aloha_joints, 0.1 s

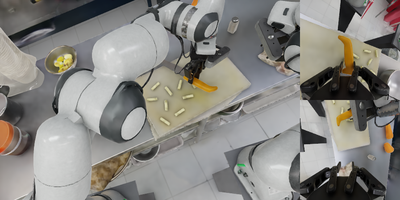R joints 12 -52 -40 -165 -35 131 -90, 342 -438 238, 28 0 -96, 96 2 28, 44. L joints -38 45 -16 -77 7 98 97, 391 -187 102, -30 24 -92, -42 83 36, 40. Camera 1 2 886, 42 2 -91, -27 -95 -14
[-0.663, 0.779, -0.286, -1.337, 0.121, 1.711, 1.690, 0.45, 0.213, -0.907, -0.691, -2.871, -0.617, 2.291, -1.564, 0.50]

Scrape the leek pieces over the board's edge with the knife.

[-0.617, 0.780, -0.286, -1.316, 0.043, 1.640, 1.646, 0.00, 0.248, -0.919, -0.632, -2.933, -0.589, 2.366, -1.451, 0.50]
